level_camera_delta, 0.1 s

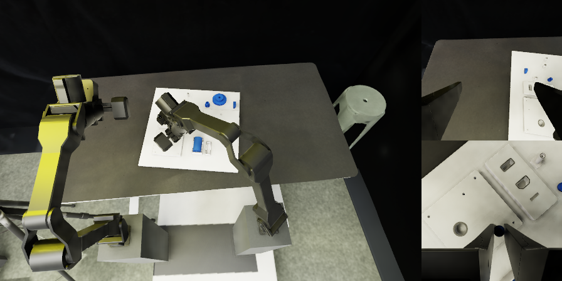R -137 810 457, -27 93 27, 70 -1 71, 9. L -330 600 443, -5 66 75, 100 1 6, 86. Camera 865, 0 88 47, 100 0 0

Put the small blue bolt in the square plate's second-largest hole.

R496502497500499500491 L500500500
